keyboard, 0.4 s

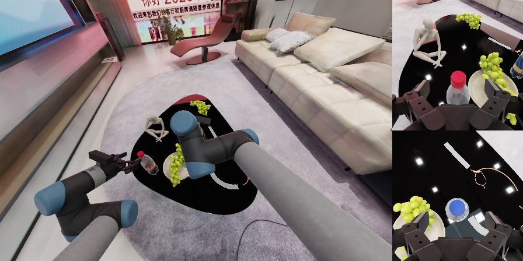R -13 519 362, 16 91 38, 93 -1 -36, 85. L -347 519 295, 29 57 77, 93 0 -36, 85. Camera 781, -6 76 65, 100 8 0

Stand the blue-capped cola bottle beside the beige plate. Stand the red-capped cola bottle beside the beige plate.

R> a1 r10 s3 x1 L> a2 r8 s7
